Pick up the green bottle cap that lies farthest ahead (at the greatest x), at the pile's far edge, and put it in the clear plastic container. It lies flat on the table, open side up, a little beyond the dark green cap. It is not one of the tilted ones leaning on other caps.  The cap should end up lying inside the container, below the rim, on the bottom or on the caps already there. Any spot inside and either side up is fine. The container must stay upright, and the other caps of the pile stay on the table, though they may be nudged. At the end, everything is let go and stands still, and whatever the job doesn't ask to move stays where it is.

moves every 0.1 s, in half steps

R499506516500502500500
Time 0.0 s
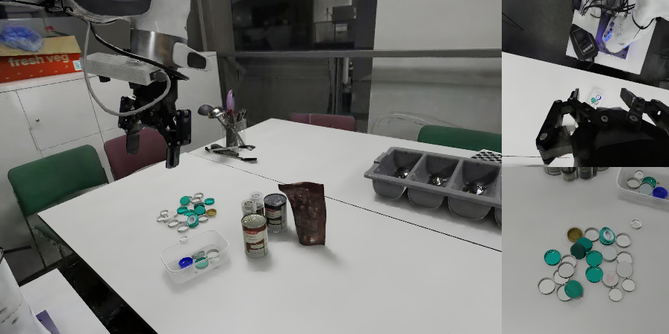C525 R450555381477596486413486547088e360482336

R499514534501504498500
R498528569501510496500
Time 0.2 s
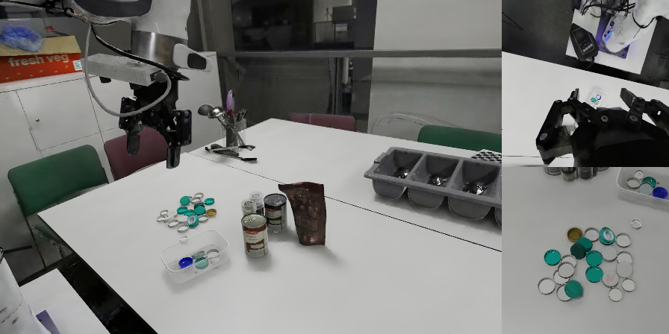C525 R450555382477596486413486547088e360482337

R496540600502516494500
R494554631500520494500
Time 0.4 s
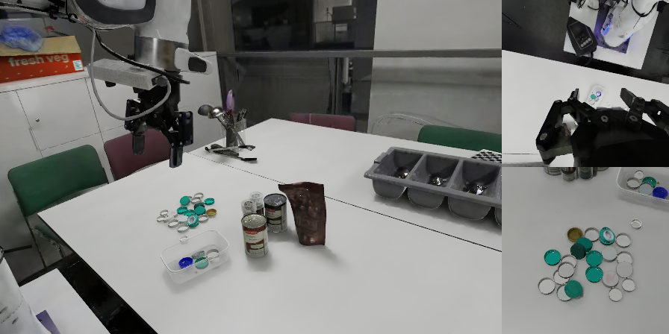C525 R450558389479597488414487550088e361482338

R494562650500524494500
R495568661500526494500
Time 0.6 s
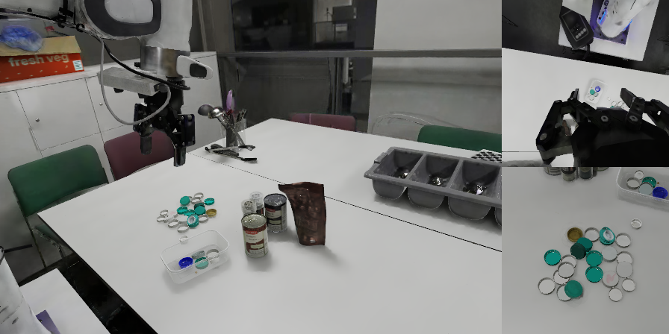C525 R449563401480597489417489554088e364481342

R496570663500526494500
R496572661500528494500
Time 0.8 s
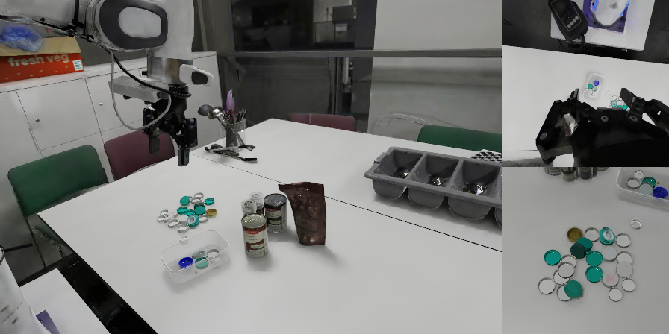C525 R448568413482598490420491559088e367480347

R498570662502528494500
R500568663502528494500
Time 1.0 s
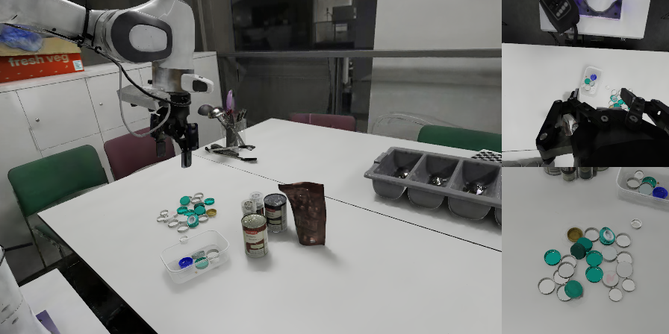C525 R447574424484598492423493564088e371479352

R502566663502528494500
R505566666500528494493
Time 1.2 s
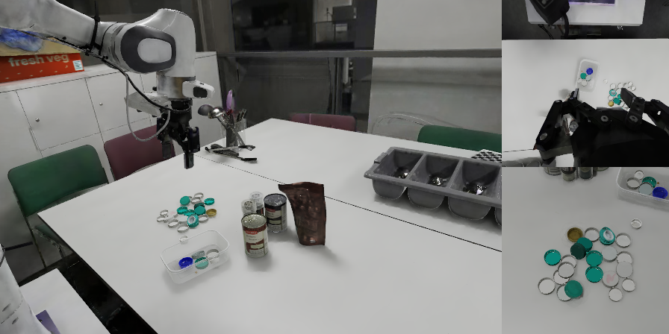C525 R446579435485599493427494568087e375479358

R507566669500528494493
R506570671502528494491
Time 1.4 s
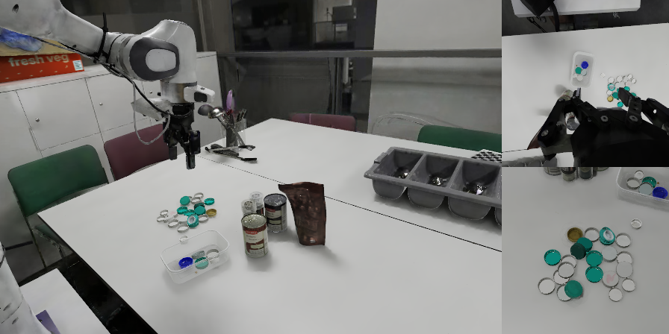C525 R446585447488599494431496573080e379480365

R506574671502528494500
R507578669502528494492
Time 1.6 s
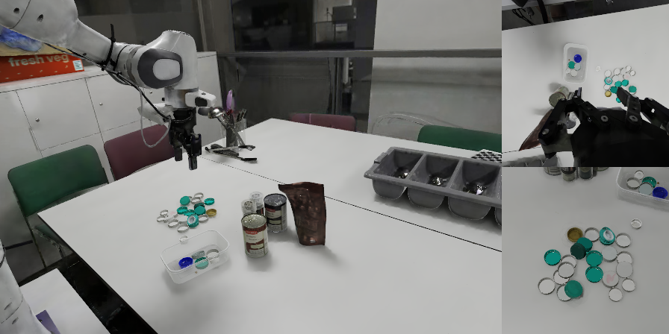C525 R446590458490599496436497577076e383482373

R507580669502528494495
R507584669502528494492
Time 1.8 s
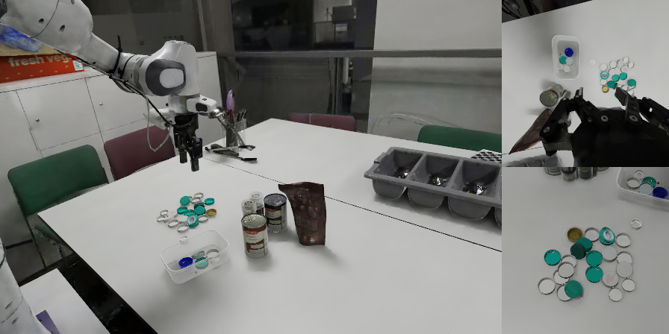C525 R445597469492600497441498581071e387485381

R507588669502528494500
R508594665502528494493
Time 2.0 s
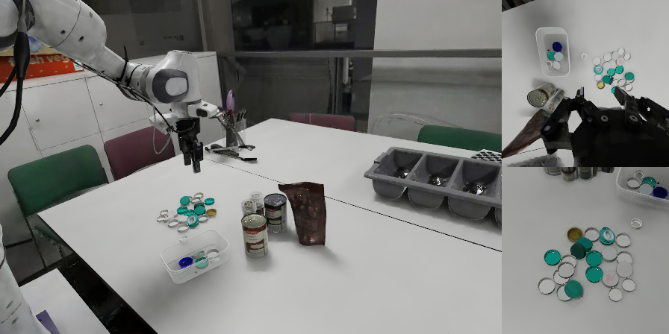C525 R444603481493600498446498584068e390489389

R508598663500528494500
R510606658501528492492
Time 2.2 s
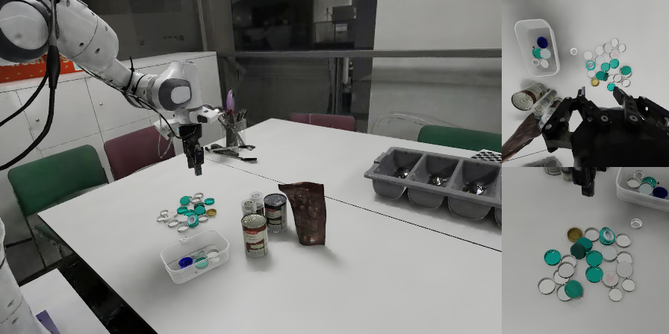C525 R443611491494600499452498588063e393495398

R512614654499526491500
R516612634499524489495
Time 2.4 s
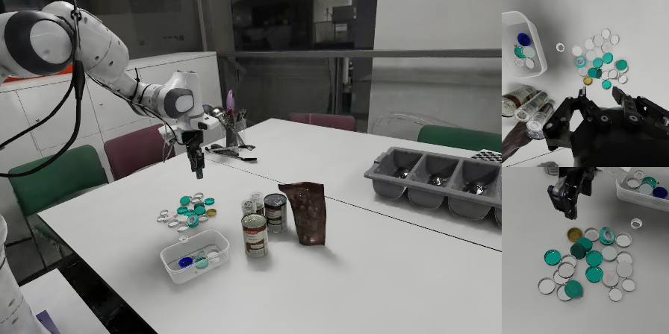C525 R442619501495600499458499591060e395502406

R517608618499522489500
R521594594499514491500
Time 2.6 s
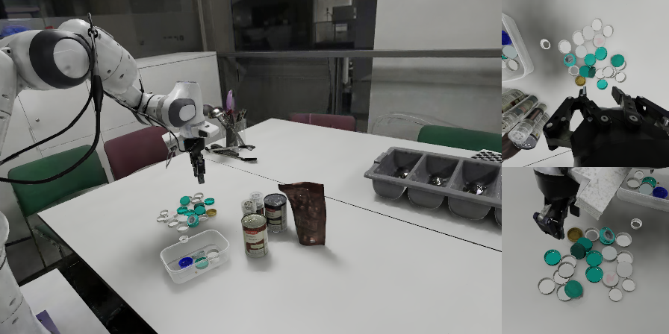C525 R442628509497600500462499592058e396509413

R523582577500508494500
R525562559500504494500
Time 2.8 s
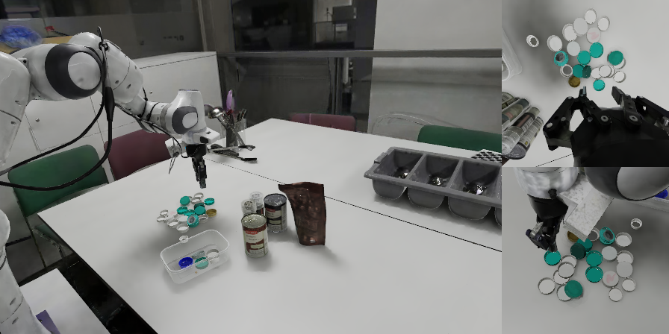C525 R442634513497600499463499593058e398515417

R523548546500504494500
R520530534499504496500
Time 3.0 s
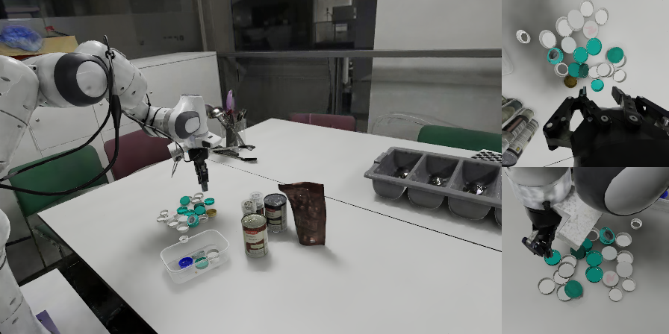C525 R443638515497600500464499593058e398519419

R516518527
R514506520
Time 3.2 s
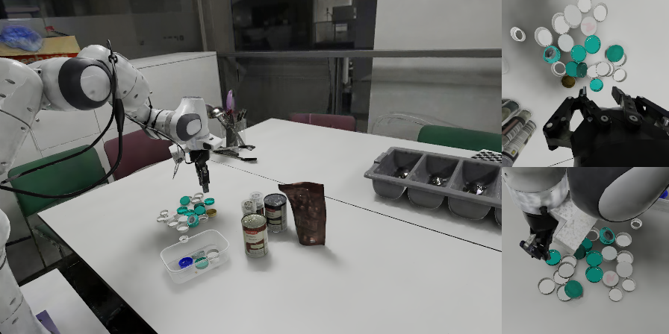C525 R443640517497600500464499593058e399521420

R514500515
R511496512
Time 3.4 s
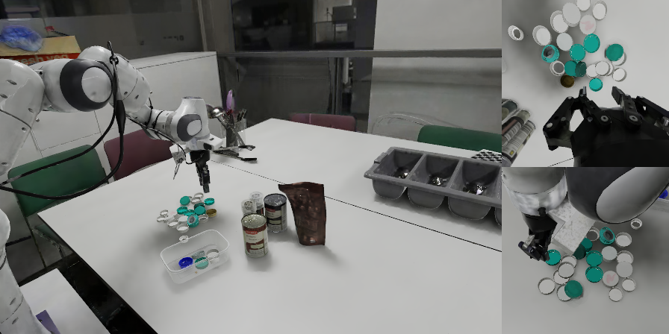C525 R443640517497600500464499593058e399521421

R511496510
R509496510
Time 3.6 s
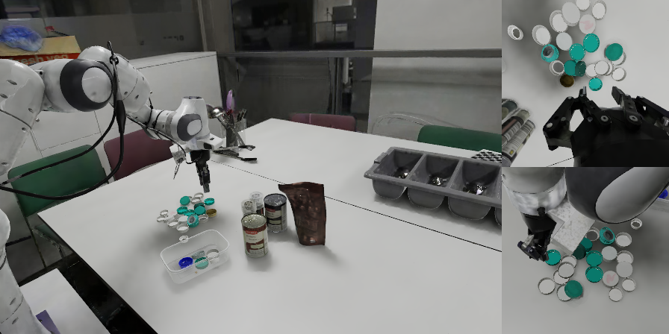C525 R444640517497600500464499593058e399522421

R510496508
R509498505
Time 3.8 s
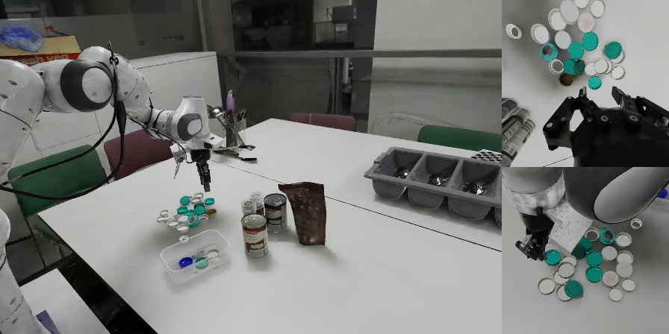C525 R444640518498600500465499594058e399522421

R506500502
hold
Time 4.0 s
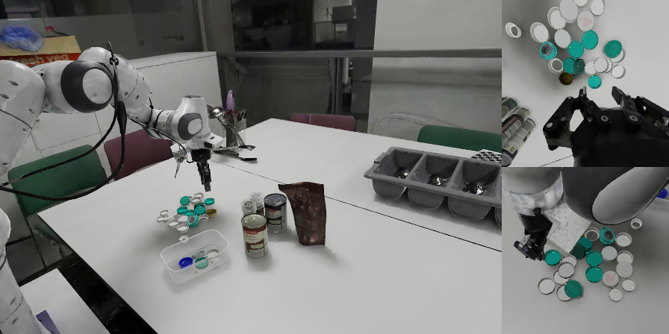C525 R445640518499600500465500594058e399523421

hold
hold
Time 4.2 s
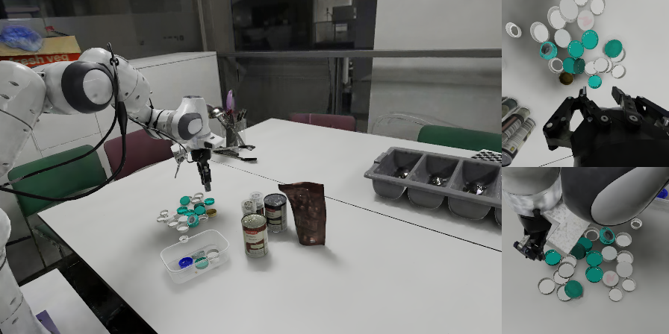C525 R445640519499600499465500594058e399523422

hold
hold
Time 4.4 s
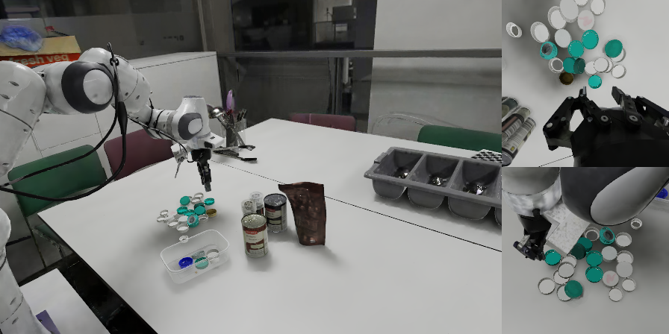C525 R445640518499600499465500594058e399523422

hold
R501518498
R504536499
R504552499
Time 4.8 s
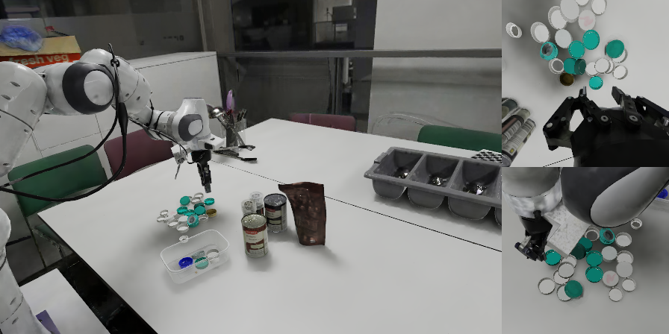C525 R445642518499600498465501594058e399524422

R507564504
R508568509
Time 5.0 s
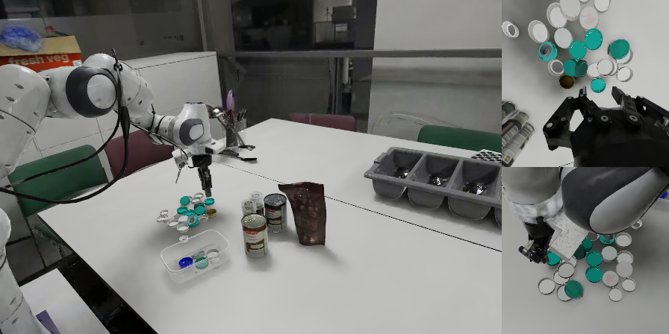C525 R445647517498600497465502594058e400526423

R507570511
R506558513
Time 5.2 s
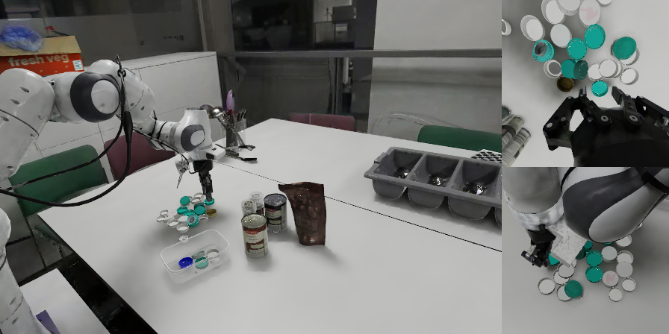C525 R445652517499600497465502594058e400529424

R506546513
R506526513
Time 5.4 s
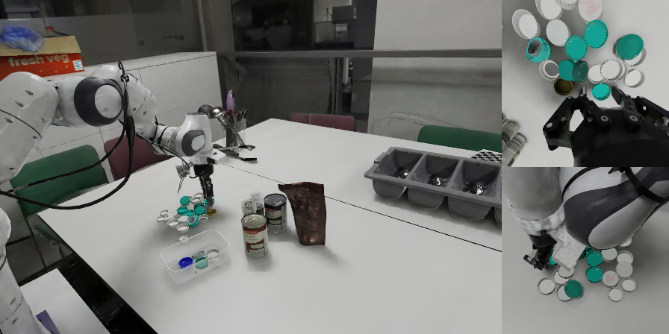C525 R445655517499600497465503594058e400532425

R506510513505498497500
R504502512
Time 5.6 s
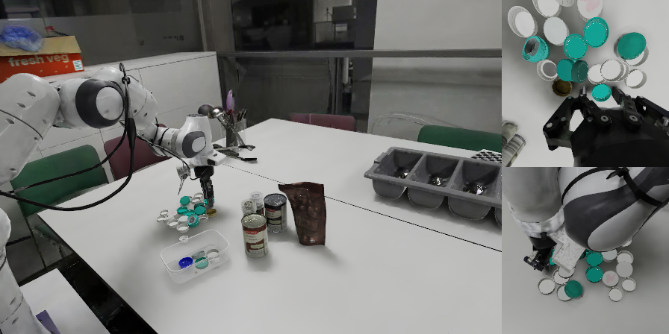C525 R445656517499600497465502594058e401532426

R504498512
R503500509504500499493
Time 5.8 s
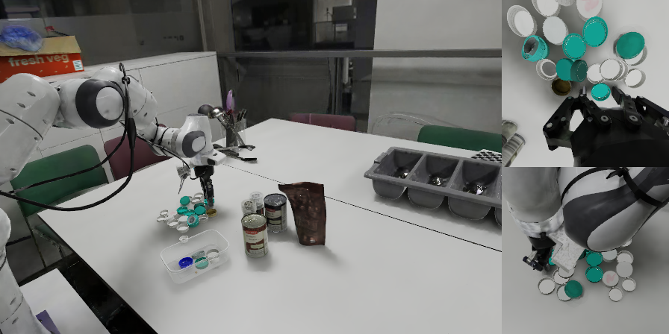C525 R445656518499600497465502594057e401532426

R504502508504500499493
R504504506504500499491
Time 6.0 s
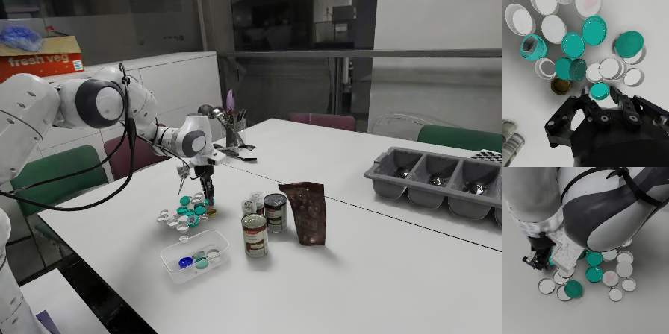C525 R445656518499600498465502594051e401533426

R503504503
R500504500502500501460
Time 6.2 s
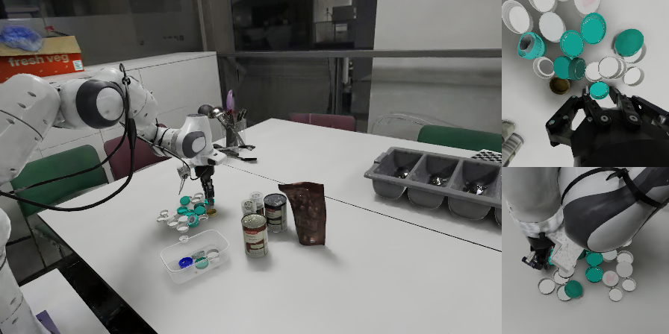C525 R446656519500600499465501594045e401533426

R498502499502500501460
R499500497501500503460
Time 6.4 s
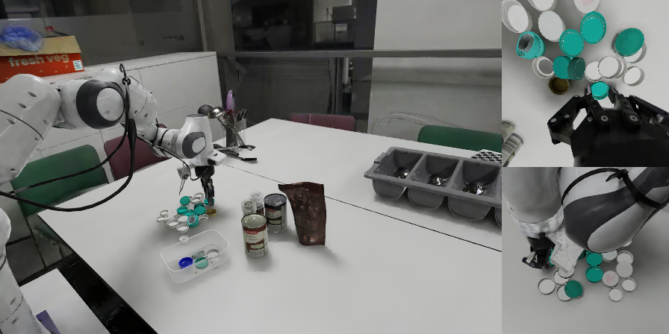C525 R446656519500600499465501594039e401533426

R499500497499500502461
R497482497499500502461
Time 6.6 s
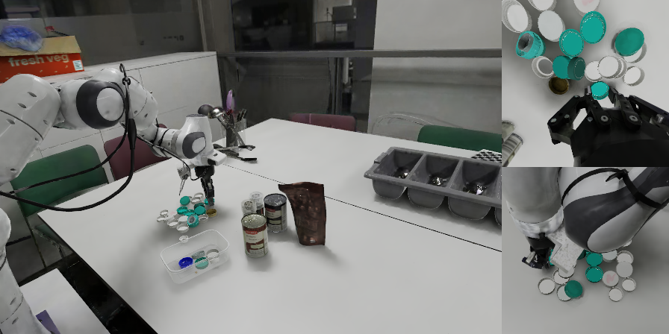C525 R446656519500600499465501594039e401533426

R497464497499500502461
R497418484
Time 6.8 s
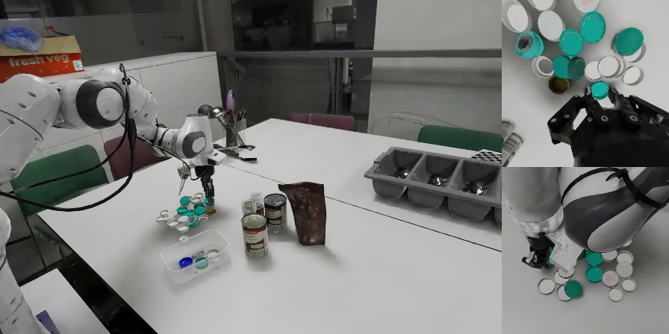C525 R446655519500600500465500594039e401532425

R495374471
R492386468
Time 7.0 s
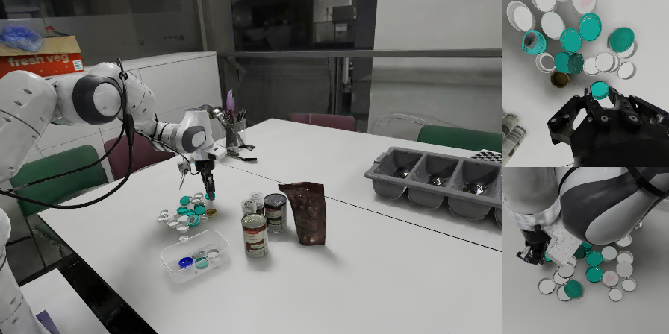C525 R447649520501600501465499594039e400529424

R485416463
R482454465496498505490
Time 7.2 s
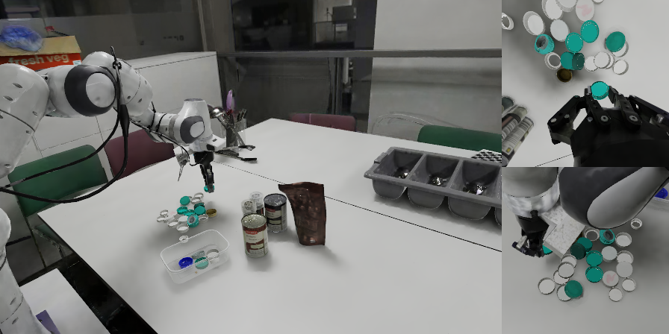C525 R448642519501600501466499594039e399524422

R482484466496498505490
R485496470496498505490
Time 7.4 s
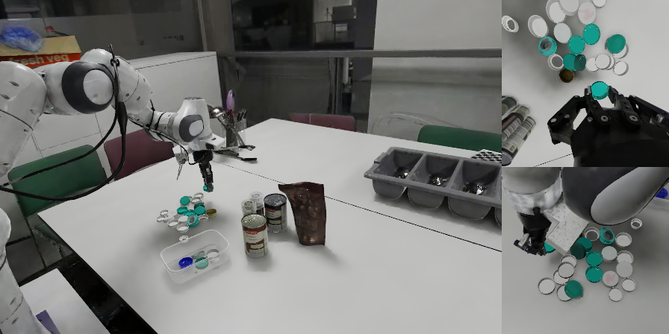C525 R447641518501600501465500594039e399523422

R487496477
R491490484
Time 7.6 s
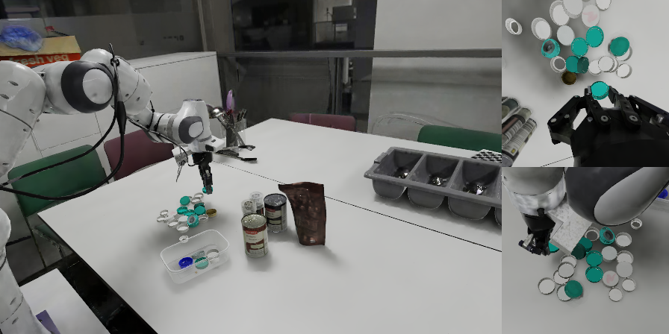C525 R446642516500600499465501594039e399522421

R492486491
R493486496
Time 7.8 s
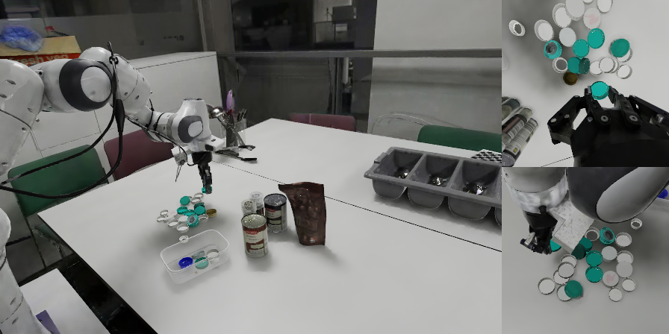C525 R446641515500600499465500594039e399521421

R494492498
R496498501
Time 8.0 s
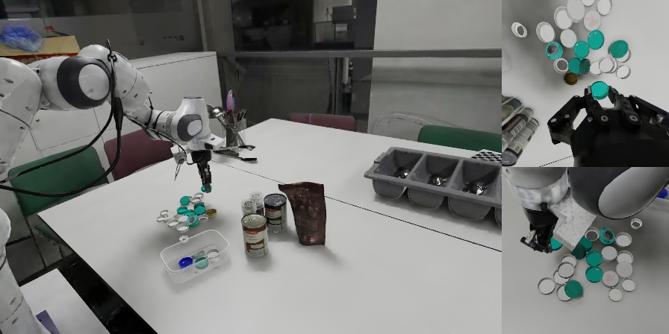C525 R446640515499600500465500594039e399520420

R497504501
R499506504
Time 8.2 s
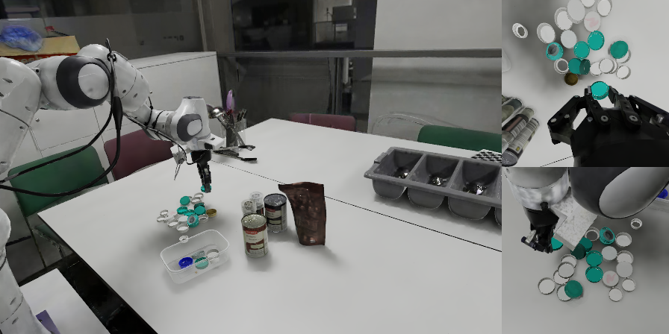C525 R445640515499600500465500594039e399520420

R499504504
R501504504
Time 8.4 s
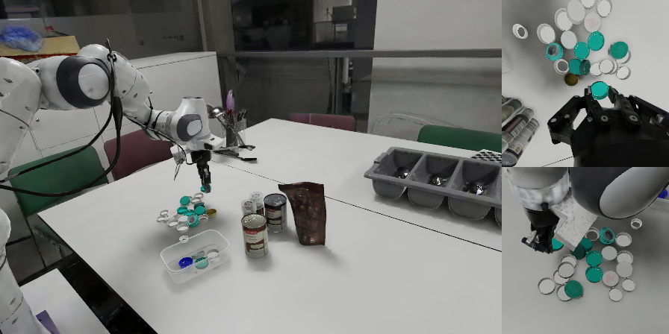C525 R445640515499600500465500594039e399520420

R503504505
R503504505
R503504505
R503504505
R503504505
R501496490
R502490475501498498490
R499482441501496498490
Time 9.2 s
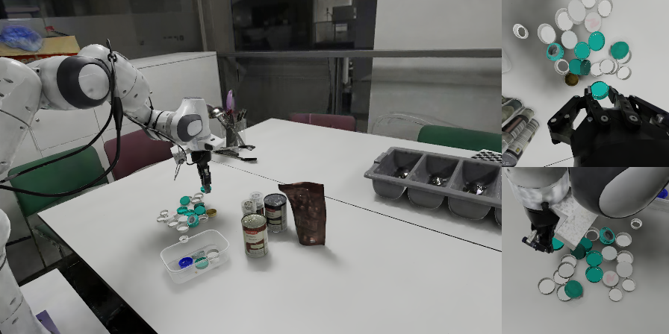C525 R445640514499600499464500593039e399520420

R493474407501494498490
R489464363501492498490
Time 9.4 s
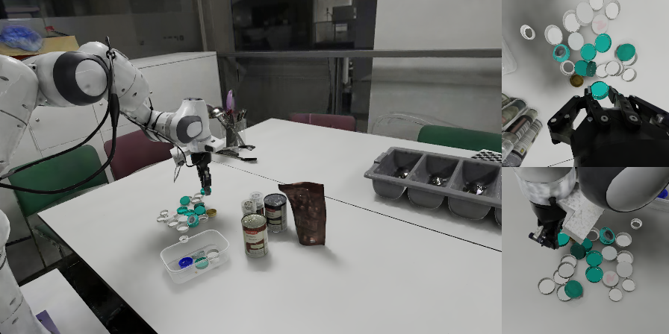C525 R446640509498600499463501593039e399516417

R483458330501490498490
R479456305501488498490
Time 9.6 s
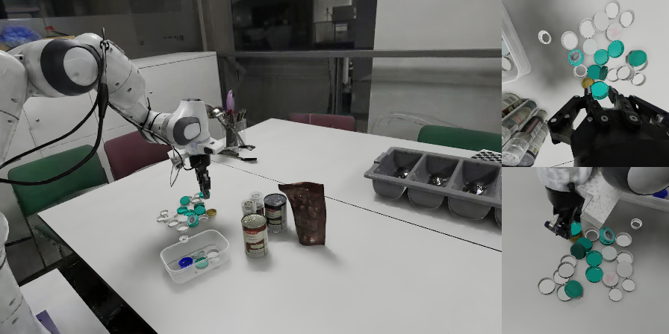C525 R446639502498600498461501592039e398512414

R475458293503488497490
R472464288503486497490
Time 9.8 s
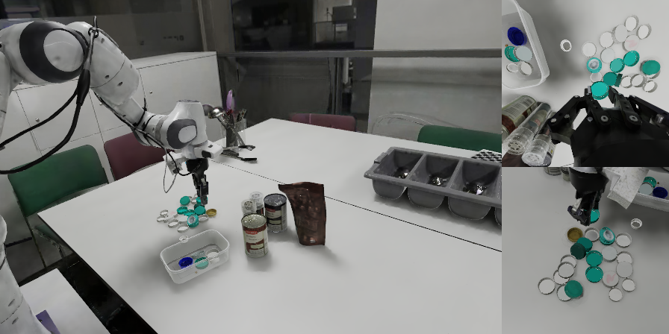C525 R445637486498600498458501591039e397503406

R470468287503486497490
R470474289503488497490
